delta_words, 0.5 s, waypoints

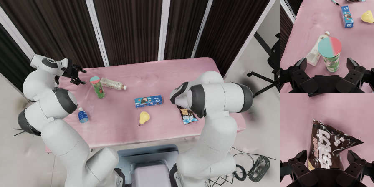R 305 1105 624, -5 99 12, 95 1 30, 85. L -415 904 752, 70 70 16, 11 12 -99, 85. Camera 1135, -2 83 56, 100 3 0

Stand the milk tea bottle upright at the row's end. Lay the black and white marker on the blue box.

R left 2 up 94 away 10 tipnear 1 cw 6 L right 68 up 32 away 40 tipnear 1 cw 6 tipleft 19
